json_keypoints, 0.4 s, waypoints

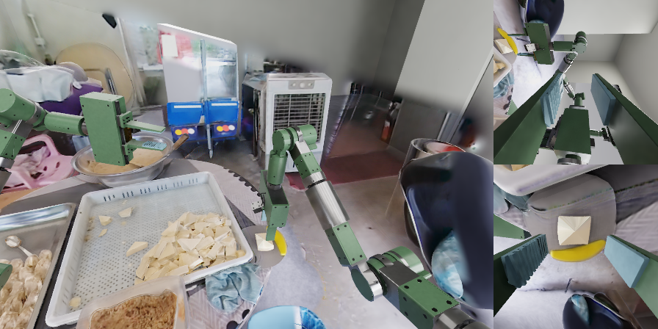R 640 -65 72, 3 5 -100, 99 13 3, 70. L 612 199 363, -11 -99 -10, -1 -10 100, 35. Base. Camera 133 -2 582, 86 1 -51, 2 -100 2
{"right": {"points": [636.6, -70.1, 192.2, 595.5, -70.6, 70.9, 684.2, -58.7, 73.9]}, "left": {"points": [624.4, 317.4, 374.9, 611.3, 196.0, 390.5, 611.7, 201.4, 335.7]}, "base": [0.0, 0.0, 0.000]}

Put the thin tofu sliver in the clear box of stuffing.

{"right": {"points": [630.2, -102.2, 232.9, 608.4, -97.4, 106.7, 695.9, -86.5, 124.0]}, "left": {"points": [624.3, 317.5, 374.9, 611.4, 196.1, 390.2, 611.9, 201.4, 336.0]}}
